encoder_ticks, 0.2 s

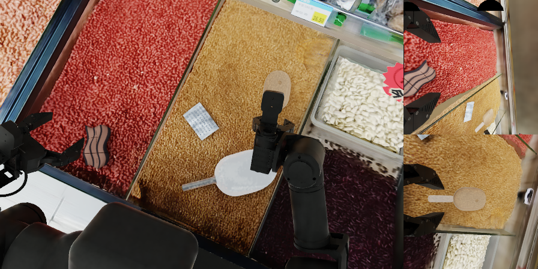R joints -24 -25 20 -111 -96 73 -79, 497 -163 75, 56 -3 -83, 16 -98 14, 56. L joints 60 10 49 -154 29 37 -33, 272 345 130, 79 -22 -57, -28 -96 -2, 108. Camera 134 -78 1083, 24 9 -97, 36 -93 0
1775,1761,2277,789,955,2884,1150,56,2736,2161,2608,299,2373,2465,1672,108

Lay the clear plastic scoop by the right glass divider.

1759,1737,2324,794,960,2836,1169,56,2736,2161,2608,299,2373,2465,1672,108
